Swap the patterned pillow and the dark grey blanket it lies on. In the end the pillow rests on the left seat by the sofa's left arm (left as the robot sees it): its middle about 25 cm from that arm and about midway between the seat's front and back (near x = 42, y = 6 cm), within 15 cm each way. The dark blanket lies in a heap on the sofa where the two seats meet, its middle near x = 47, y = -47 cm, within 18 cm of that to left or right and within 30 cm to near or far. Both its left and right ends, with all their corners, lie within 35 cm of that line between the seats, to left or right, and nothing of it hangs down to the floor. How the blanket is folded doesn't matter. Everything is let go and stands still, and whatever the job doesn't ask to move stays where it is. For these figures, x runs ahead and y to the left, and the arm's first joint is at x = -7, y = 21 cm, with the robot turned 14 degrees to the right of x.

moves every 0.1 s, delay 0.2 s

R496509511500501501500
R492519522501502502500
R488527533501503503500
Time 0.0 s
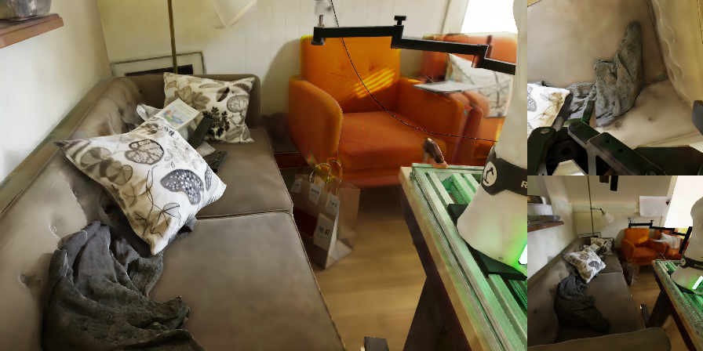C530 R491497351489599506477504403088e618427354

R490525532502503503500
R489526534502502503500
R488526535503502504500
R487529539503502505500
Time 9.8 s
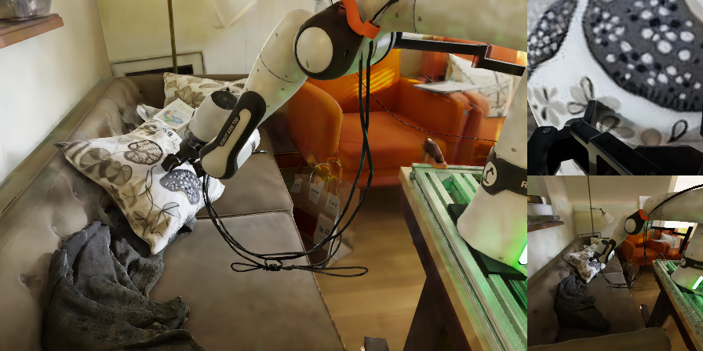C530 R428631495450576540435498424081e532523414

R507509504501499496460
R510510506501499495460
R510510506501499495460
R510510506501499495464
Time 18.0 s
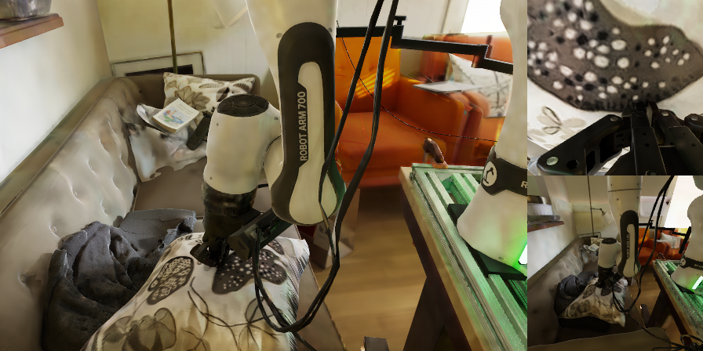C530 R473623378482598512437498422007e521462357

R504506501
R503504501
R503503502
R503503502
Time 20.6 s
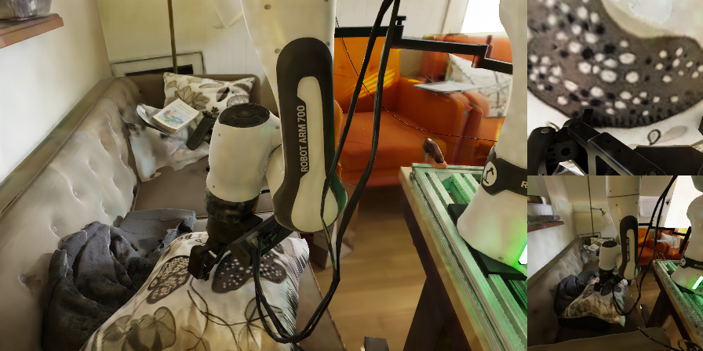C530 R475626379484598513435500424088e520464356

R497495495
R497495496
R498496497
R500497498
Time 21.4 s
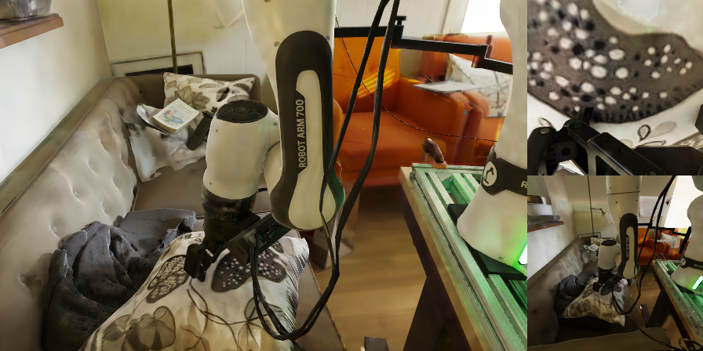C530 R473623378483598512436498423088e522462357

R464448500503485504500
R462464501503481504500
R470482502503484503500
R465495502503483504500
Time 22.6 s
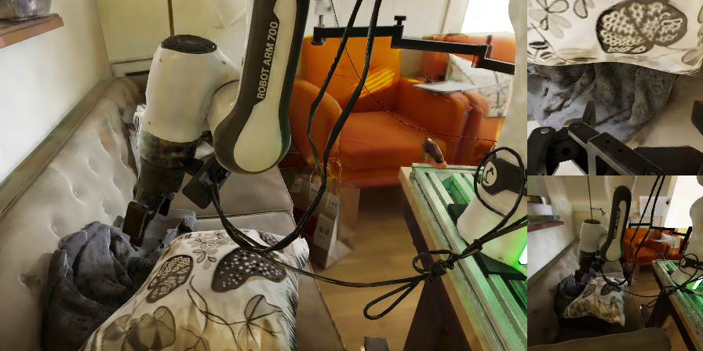C530 R442601378467594508477500403088e527454366

R449540495501491509500
R451544495501494509500
R455545494500495508500
R465538494500497506500
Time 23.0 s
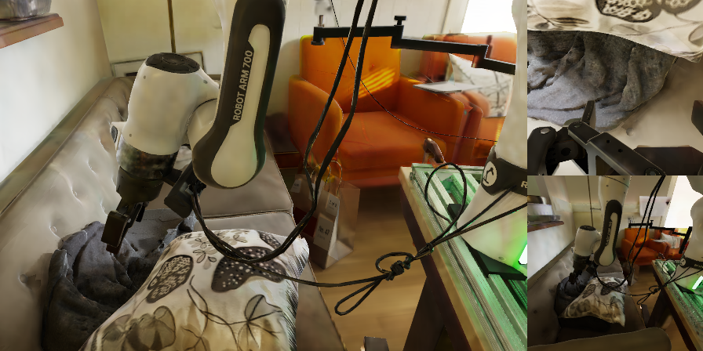C530 R430606379461592506487500401088e521463369

R469534494500498506500
R473530494500498506500
R475528494500499506500
R479526494500499505500
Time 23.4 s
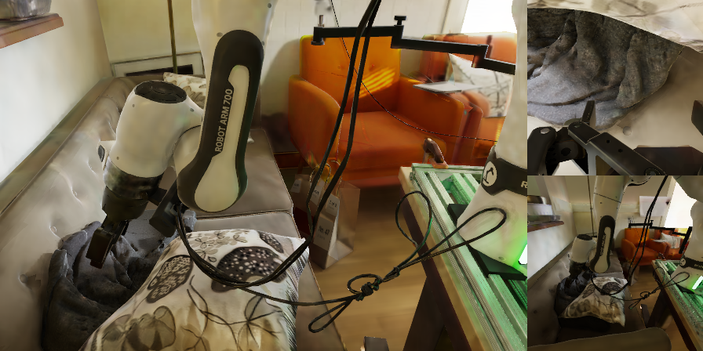C530 R421614379456590505489501401088e516473370

R482525494500499504500
R484522494500499504500
R486521494500500504500
R487520494500500504500
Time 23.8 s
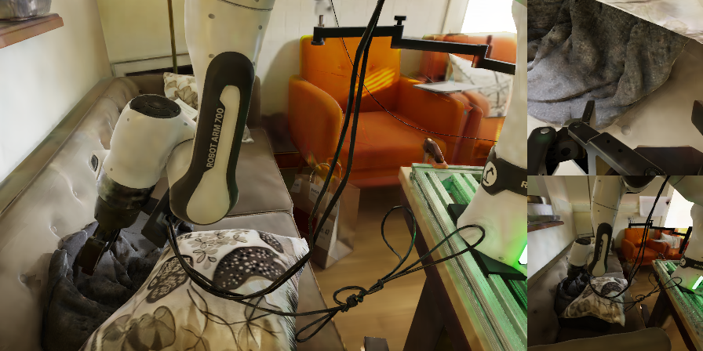C530 R416618379454589505490501400088e514479370

R488520494500500504500
R489519494500500504500
R492517494500500503500
R494515494
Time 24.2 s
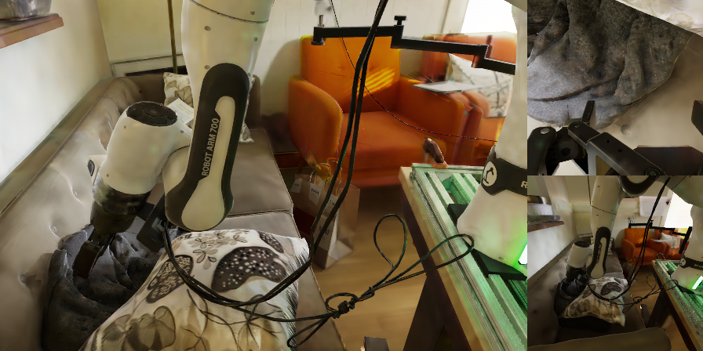C530 R413620379453588505490500400088e513483370

R496513494
R496512494
R497512494
R498512494
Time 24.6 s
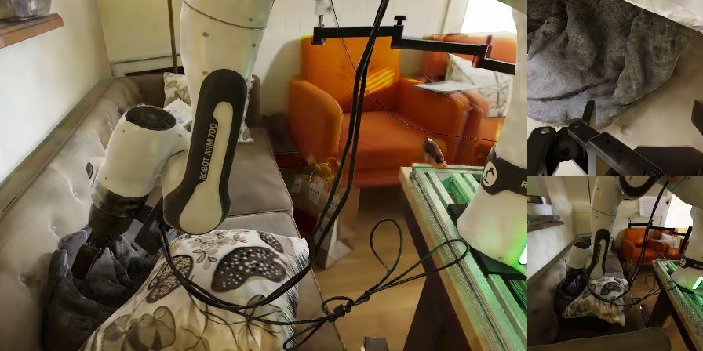C530 R412621379452588505490500400088e512485370

R498509494
R499505497
R499500499
R499497501
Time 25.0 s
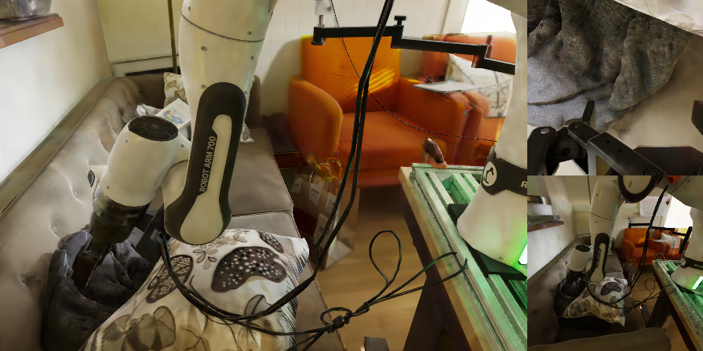C530 R412624377451587505490500400088e512488368

R500497502
R501498502
R502498500
R503499500
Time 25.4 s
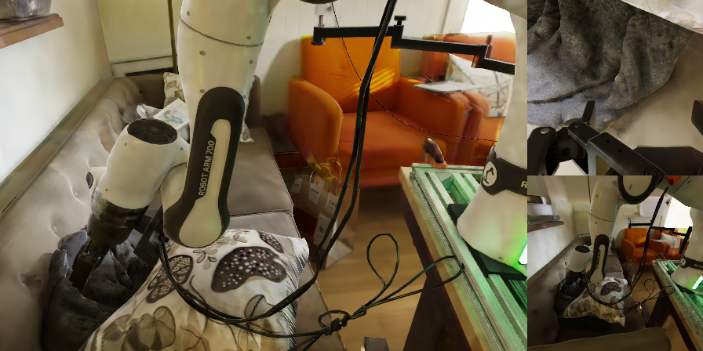C530 R411624378450586505491500400088e511489367

R503499500
R503499500
R503499500
R503499500
R503499500
R503499500
R503499500
R502499500
R502498500
R501499500
R501499499
hold
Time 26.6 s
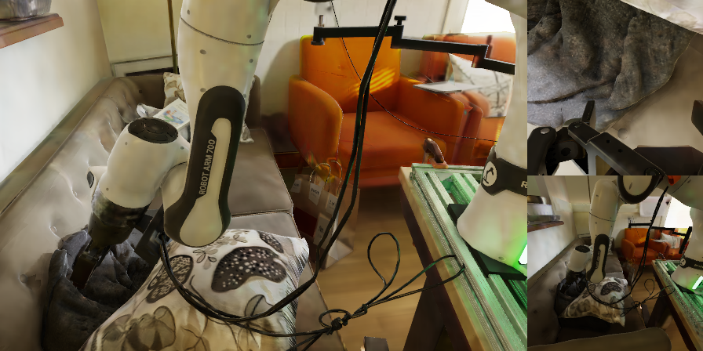C530 R411624378450587505491501400088e512488367

hold
hold
hold
hold
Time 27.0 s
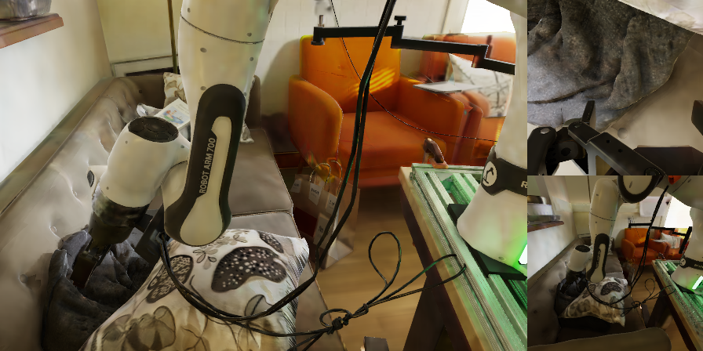C530 R412624378450587505490500400088e512488368

hold
R491513501500500501500
R482524502
R472536503500500503500
R471535503500499504500
R467541504501499505500
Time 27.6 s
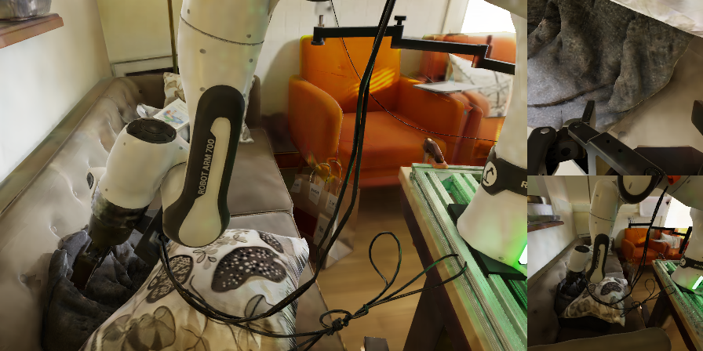C530 R411625378451587505490500401088e511490368

R466544504501499504500
R464544503501498504500
R467537502501498504500
R470533502501498505500
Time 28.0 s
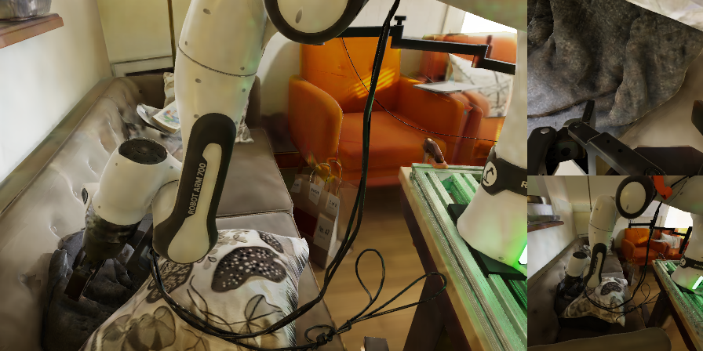C530 R406635378451587505489500401088e510501370

R474530503501498504500
R476527502501499504500
R479524501501499504500
R481522501501499504500
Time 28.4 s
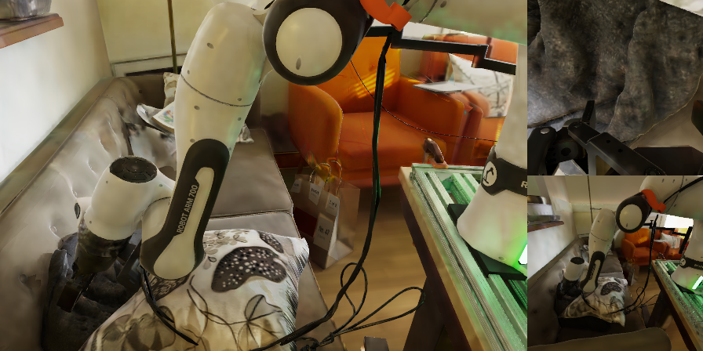C530 R400642379450587505489499401088e511513372

R484520500501498503500
R486518500501498503500
R487517500501498503500
R488517500501498503500
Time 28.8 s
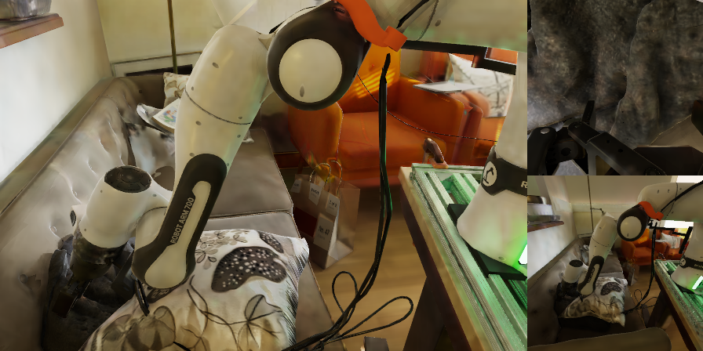C530 R397646379450586505489499401088e513521373

R490516500501498503500
R492513499501499503460
R494511500502499502460
R495509499502499502460
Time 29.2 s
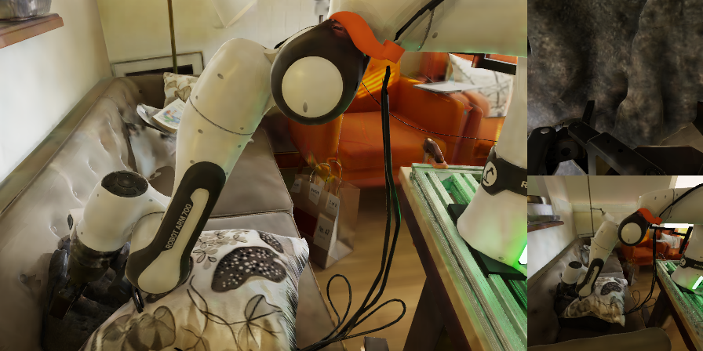C530 R395649380449586504489499401087e514526373

R496508498502499502460
R497508497501498502460
R497506497501498502460
R496503497501499502460
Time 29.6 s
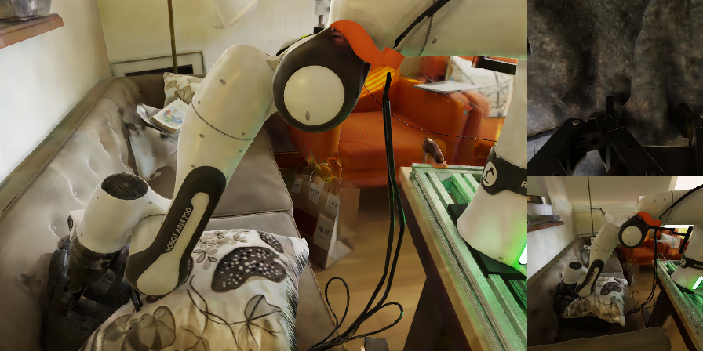C530 R394650380449586505489499401051e515529373

R495499498501500502464
R495497499501500502474
R497496501501500501484
R497496507501501501493
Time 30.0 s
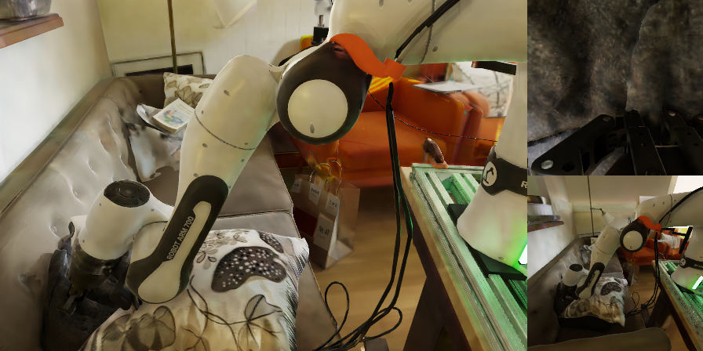C530 R394652378448585504491499400012e516532372

R498496508500501501494
R498496508500501501494
R498496508
R498496508
R498496508
R498496508
R498496508
R498496508
R498496508
R498496508
R498496508
R498496508
R498496508
R498496508
R501485508
R505475508
R509464508
R513455507
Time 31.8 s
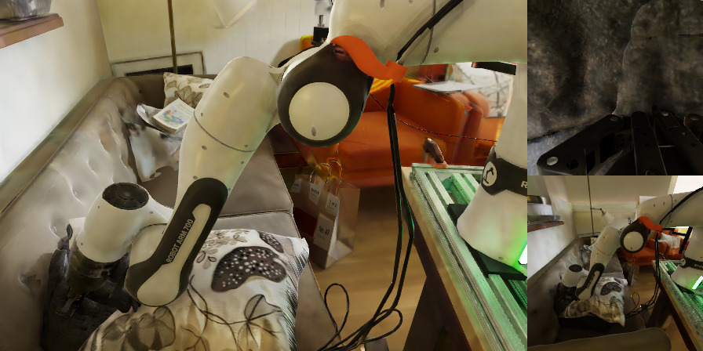C530 R394652378448585504491500400007e515531372

R516448504
R519444501
R521440500498502498494
R522436500498502498494
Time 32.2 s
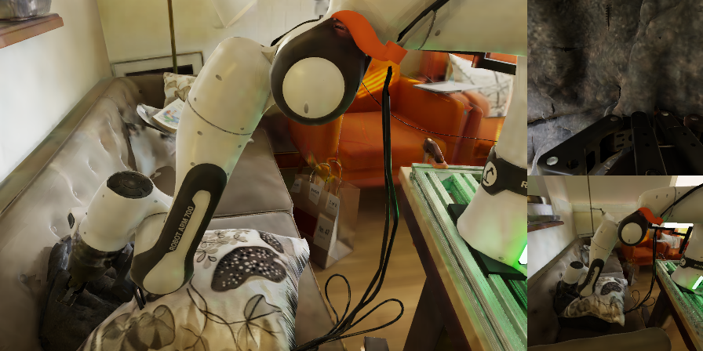C530 R394646379446584505493501400007e513524372

R522432501498503499494
R523430501498503499494
R523427500498503499494
R523424499
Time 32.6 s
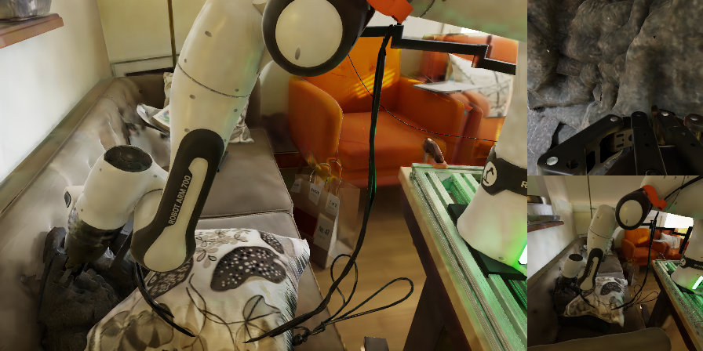C530 R396633380447584505493501400007e511507372

R523420499
R523417498
R523414499499502500494
R523432498
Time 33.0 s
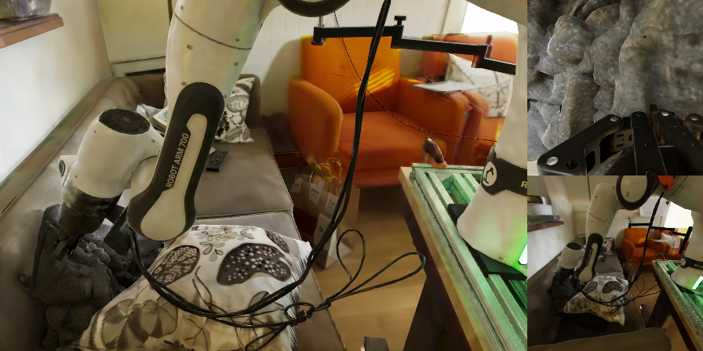C530 R397617381446584506492501400007e512491371

R524432498
R525428499498502499494
R524419500
R523432499
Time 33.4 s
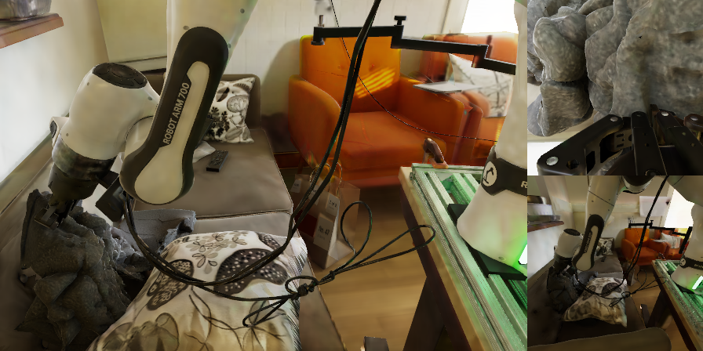C530 R397600381445583506491501400007e515477371

R522426498499501500494
R522422498
R522415497499500501494
R522430497
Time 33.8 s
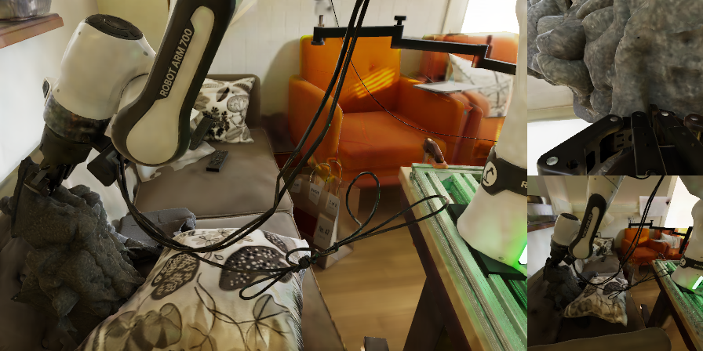C530 R398584383444583507488501401007e520465372

R522425499500499501494
R522422500501499501494
R521414499501499502494
R521430498
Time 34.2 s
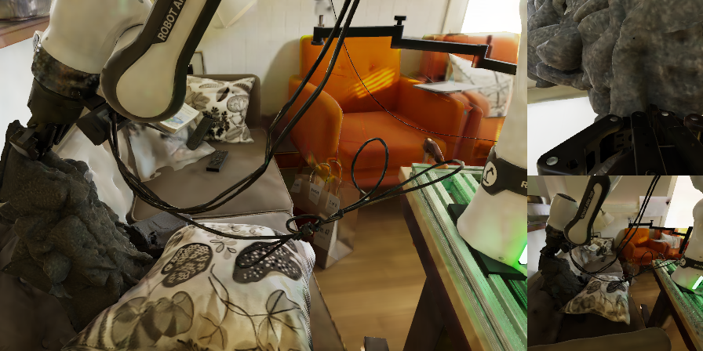C530 R398567384443582507487499401007e527455373

R523451497
R524474496
R522488495
R520492496
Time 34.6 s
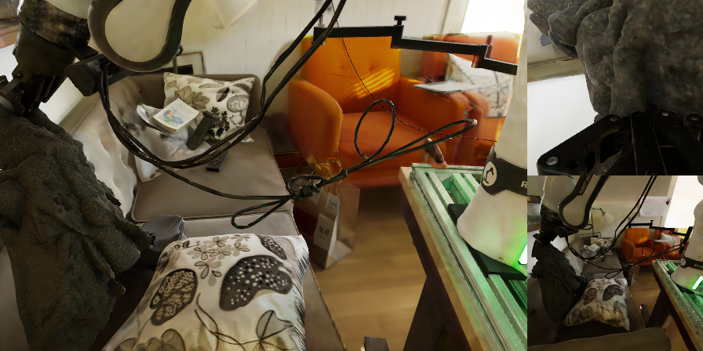C530 R398550384441580508487500401007e534447374

R517489498
R515487499
R512488499
R509492498
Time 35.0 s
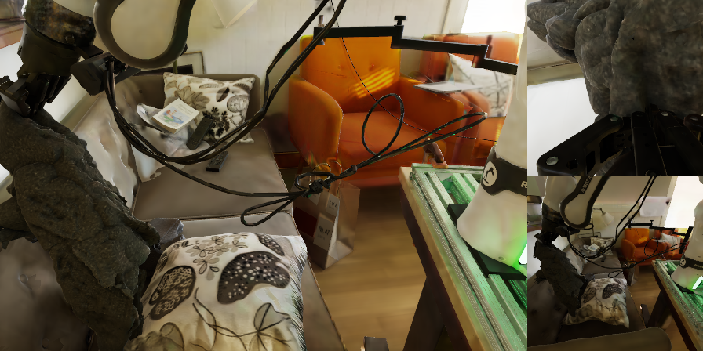C530 R400550384442581507487500401007e536446374

R505496497
R502500498
R499502500
R497502501
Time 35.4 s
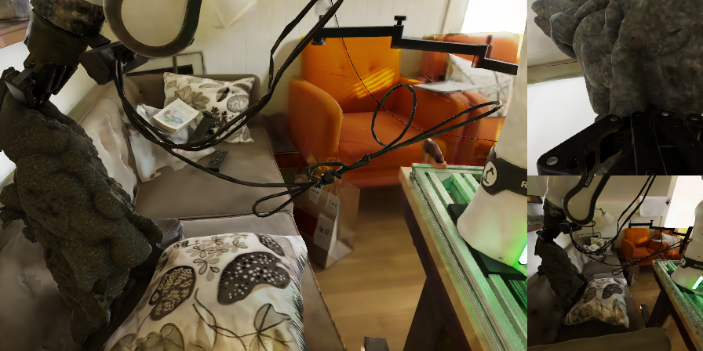C530 R404547383442581507488500401007e539442374

R496502501
R496501501
R496501501
R496501501
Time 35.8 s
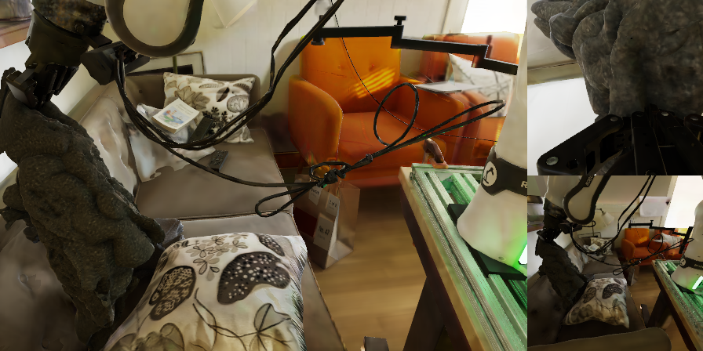C530 R404547383442581507488500401007e539442374

R496501501
R496501501
R494498516500502501494
R493495530500504502494
R492492543500506502494
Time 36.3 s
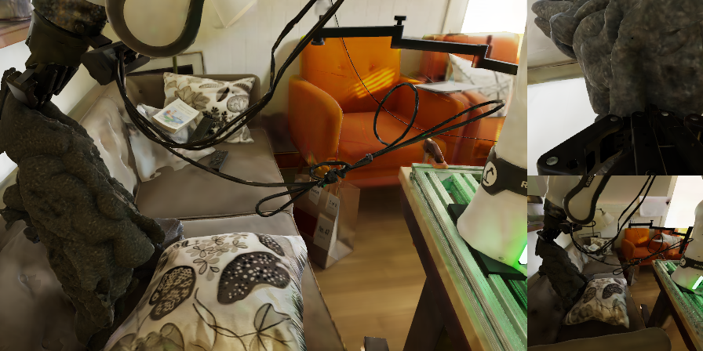C530 R404547383442581507488500401007e539442374

R493492538500505502494
R493492538500505502494
R493492538500505502494
R492491541500505502494
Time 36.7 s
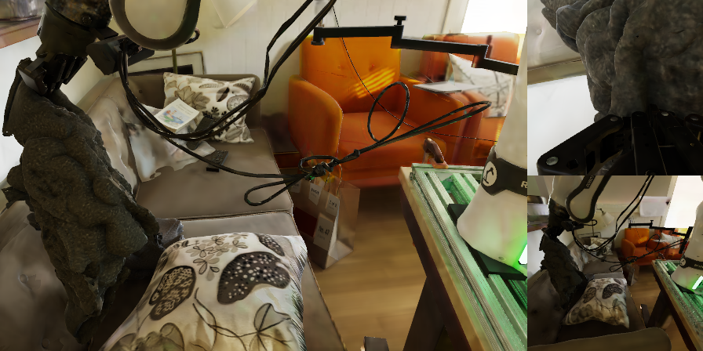C530 R403544395441580511482500402007e540443377

R493493534500504501494
R494494536500505501494
R494495538499505501494
R495495543499506501494
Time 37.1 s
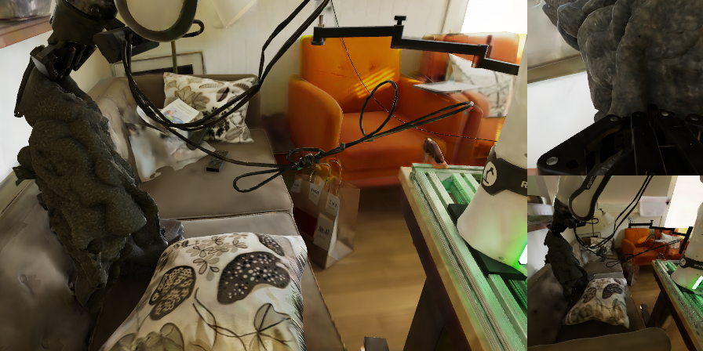C530 R402542407440578515477501403007e540443380

R495497536499505501494
R497498537499505500494
R498499539499505500494
R499499543500506500494
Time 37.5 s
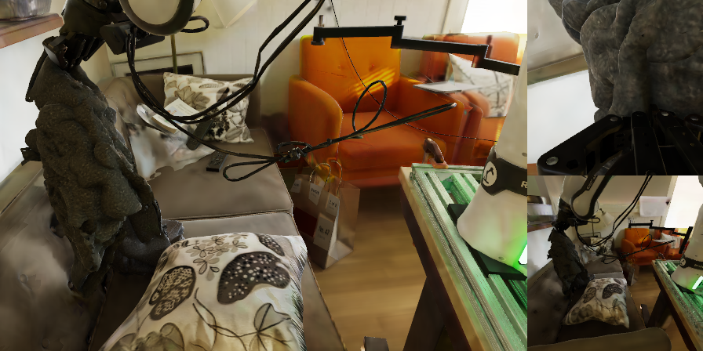C530 R402540419439577519472501404007e540444383

R499499536500505500494
R500500538500505500494
R500501540499505500494
R501501546500506501494
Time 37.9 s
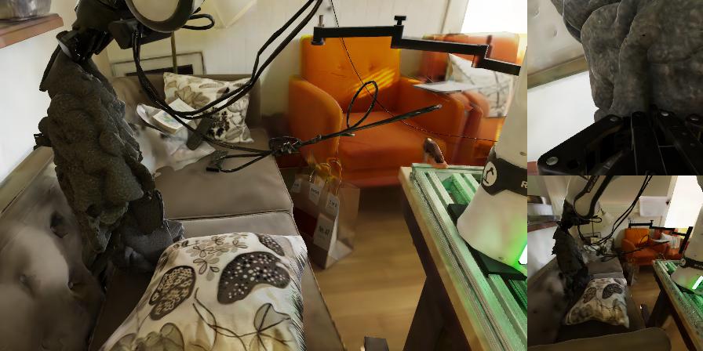C530 R403539430439576522466501406007e540446387

R501501538500505500494
R501502539500505500494
R501502540500505501494
R502503546500506501494
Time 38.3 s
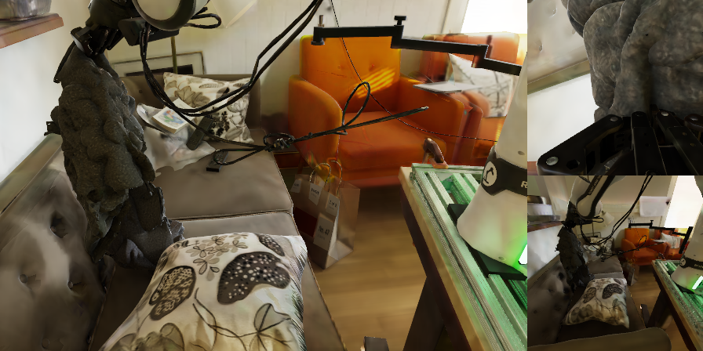C530 R404539442440575526461501408007e540448390

R502503539500505500494
R502503540500505501494
R502503541500505501494
R503503546500505501494
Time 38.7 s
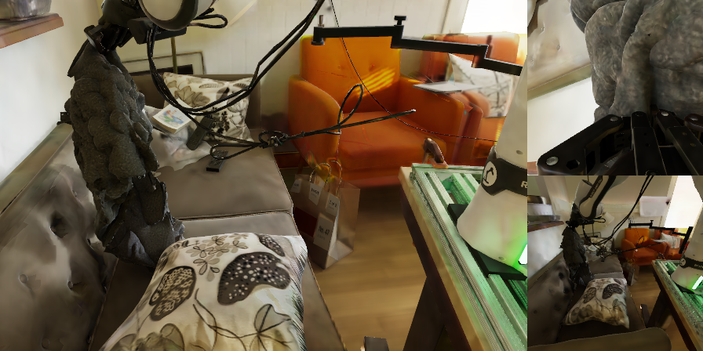C530 R406539454440574530456501410007e539450394

R502503539500504501494
R503504541500505501494
R503505542500505501494
R503505546500506501494
